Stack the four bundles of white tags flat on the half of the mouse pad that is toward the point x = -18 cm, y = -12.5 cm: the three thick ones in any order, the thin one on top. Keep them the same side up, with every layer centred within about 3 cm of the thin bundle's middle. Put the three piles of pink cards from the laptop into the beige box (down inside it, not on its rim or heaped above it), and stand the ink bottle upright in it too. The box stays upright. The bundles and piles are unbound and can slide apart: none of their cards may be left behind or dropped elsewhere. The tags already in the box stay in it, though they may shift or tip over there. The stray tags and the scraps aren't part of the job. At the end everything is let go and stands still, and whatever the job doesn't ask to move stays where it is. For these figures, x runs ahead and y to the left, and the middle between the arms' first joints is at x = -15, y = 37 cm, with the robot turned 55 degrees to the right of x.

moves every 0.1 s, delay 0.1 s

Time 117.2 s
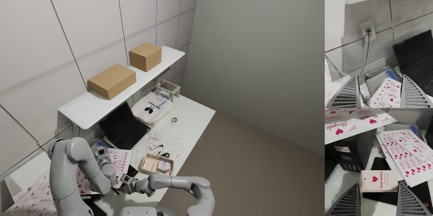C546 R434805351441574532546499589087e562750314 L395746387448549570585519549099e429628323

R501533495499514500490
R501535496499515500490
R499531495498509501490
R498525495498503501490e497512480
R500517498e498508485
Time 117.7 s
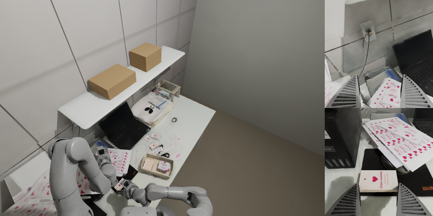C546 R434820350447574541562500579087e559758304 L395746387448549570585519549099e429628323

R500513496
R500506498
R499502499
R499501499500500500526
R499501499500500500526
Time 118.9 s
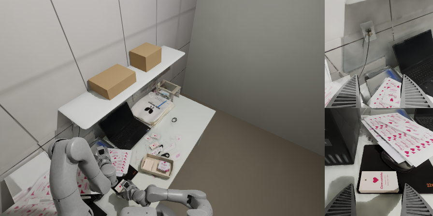C546 R434821349447574541562500579110e559760301 L395746387448549570585519549099e429628323

R503469499502500503500
R503465498502499503500e504502494
R504463499503499503500e502503492
R504466493502499503500
R506465492502500503505
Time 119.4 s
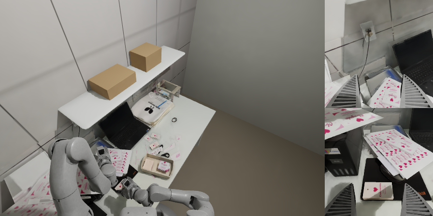C546 R435804349442568544561500579110e561760299 L395746387448549570585519549099e429628323

R509462493503500503505
R506478495
R503494498e501502494
Re499503494
hold
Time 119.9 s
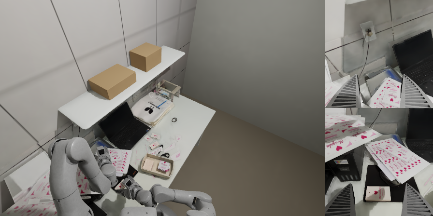C546 R438795347441566546562500579114e563759299 L395746387448549570585519549099e429628323

hold
R499498501
hold
hold
hold
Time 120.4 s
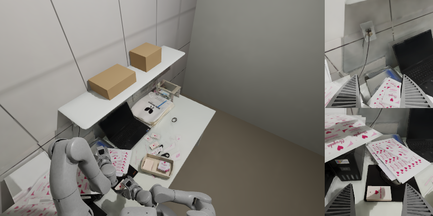C546 R438794348440566546561500579114e564759299 L395746387448549570585519549099e429628323

hold
R507501509499501500500
R513503518499502499500
R520506525498503497500
R522506528497503497500
R520505526498503497500e504496505
R520505526498503497500e503496505
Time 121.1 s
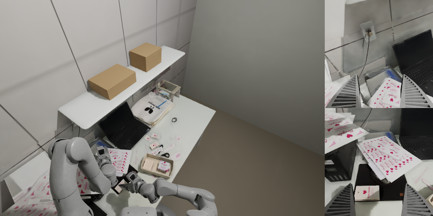C546 R446795360445569547565500576114e566756302 L395746387448549570585519549099e429628323

R520508524497503497500
R522506527498503497500
R522504528498503497500
R523504529497503497500
R522504529497503497500
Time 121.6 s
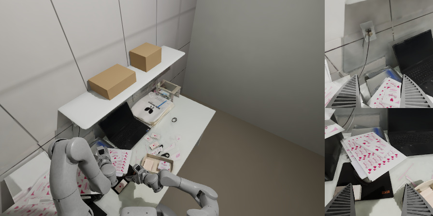C546 R455797372450573546568501573114e569753307 L395746387448549570585519549099e429628323

R523503530498503497500
R523502530498503497500
R523502529498503497500
R522501530497504497500e507482518
R523501530497504497500e507480520
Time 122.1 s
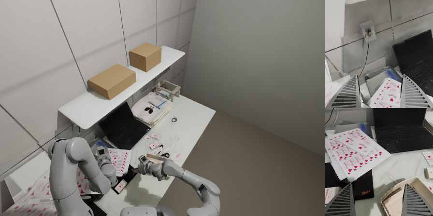C546 R466799386456578545572501570114e571747314 L395746387448549570585519549099e429628323

R523498533498504497500
R522499531498503497500
R522500530498503497500
R521499530498503498500
R521499530497503498500e503479516
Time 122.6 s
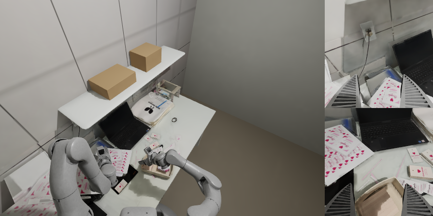C546 R477799401462581543576501565114e572739322 L395746387448549570585519549099e429628323

R523499532497504497500e503477518
R523495534499505498500
R521497532499504498500
R522503530497503497500
R521503529497503497500
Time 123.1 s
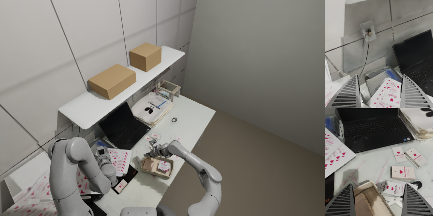C546 R489799417468585541580501560114e571730329 L395746387448549570585519549099e429628323

R520506529498503498500e497481514
R519510527498503498500e497482512
R519504532500503498500
R511502520
R506508511499501500496
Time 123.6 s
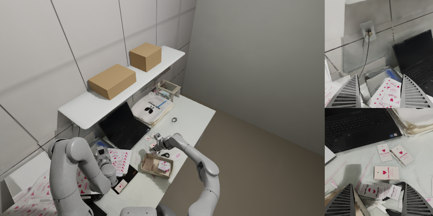C546 R497803427472588539582500558114e568725334 L395746387448549570585519549099e429628323

R505514509
R505513508
R504510507500501500500
R503509506
R502507505e500496502
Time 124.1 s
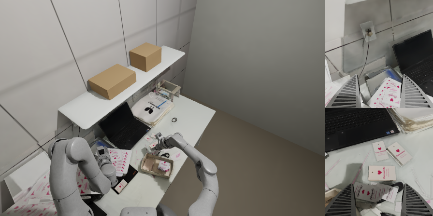C546 R499809430472588538582501557110e566725335 L395746387448549570585519549099e429628323

R502506504e501495502
R502502506501501500500
R503503505
R502506503
R502506503
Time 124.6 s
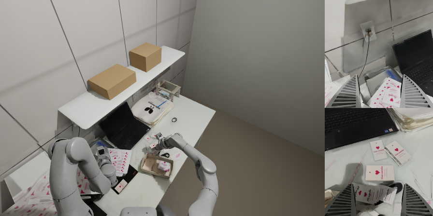C546 R500811432473588539582500557110e566724335 L395746387448549570585519549099e429628323

R501504502
R501502501
hold
R501502500
R501502500
hold
R496510507
R491519513
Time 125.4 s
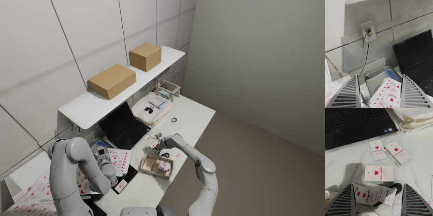C546 R500814433474588539583500556110e564725336 L395746387448549570585519549099e429628323

R487520515
R486519516
R489514512
R492510507
R496506503
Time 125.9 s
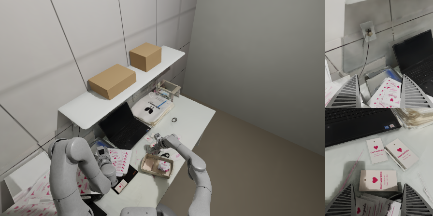C546 R496823439473588539583500557110e554726338 L395746387448549570585519549099e429628323

R498503501
R499502500499500500486
R500502499499500500486
R500500500500500500467
R500499500500500500473
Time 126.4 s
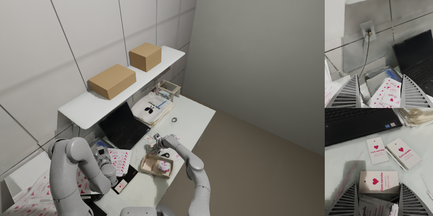C546 R495824439473588539582500557086e552727338 L395746387448549570585519549099e429628323

R500499501500500500483
R501500501500501500483
R501499500500500500483
R499497500
R499495500
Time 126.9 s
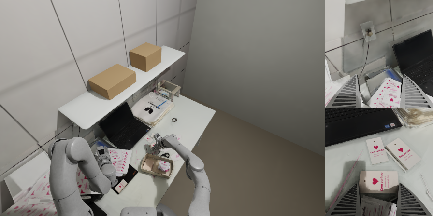C546 R495824440473588539582500557086e553726338 L395746387448549570585519549099e429628323

R500488499
R501482497
R503480498
R504480498
R503487499
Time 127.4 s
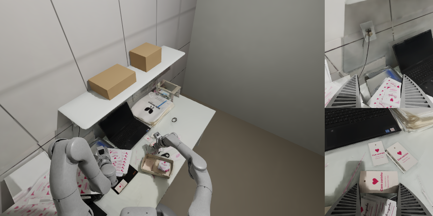C546 R496816438473588538582500557086e556724338 L395746387448549570585519549099e429628323

R502495500
hold
hold
hold
hold
hold
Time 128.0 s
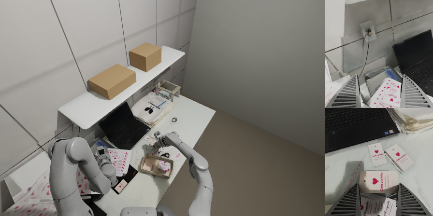C546 R496815438473588538582500557086e556724339 L395746387448549570585519549099e429628323

hold
R492498497e499500500
R470492489501496501490e498500501
R442485475503491502490e496499501
R420480457503488502490e494498502
R408475439502485503490e491497503
R406472421502483503490e490497503
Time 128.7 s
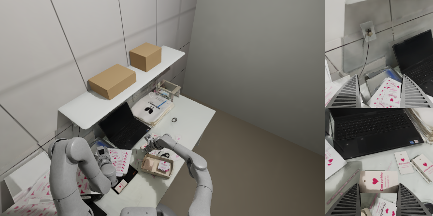C546 R467807422465586536573501568086e555723339 L395746387448549570585519549099e429628323

R415474404501482502490e491497503
R430477392500481500490e490496503
R448479390500481499490e490495503
R466482396500483498490e491496503
R482487410500485497490e492497502
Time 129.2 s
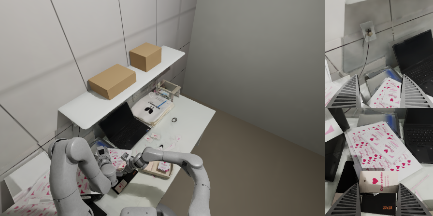C546 R436797369457587523549501587086e551721341 L395746387448549570585519549099e429628323

R492491431500488497490e494497502
R498495458500493499490e497498501
R499498484e500499500
R499500497
R500501500
